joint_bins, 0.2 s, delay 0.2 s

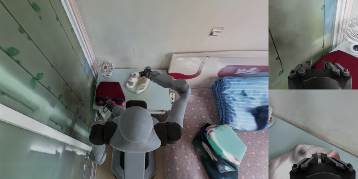R joints -157 -69 87 58 104 -9 -5, 742 -39 264, 60 44 -67, 58 -81 -1, 10. L joints 79 -80 -10 -130 -31 28 -82, 385 321 364, 63 63 -45, 71 -70 0, 31. Camera -171 6 1540, 48 1 -88, 2 -100 0

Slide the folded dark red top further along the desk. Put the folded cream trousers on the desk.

129 124 121 122 134 131 124 0 128 128 128 128 128 128 128 92
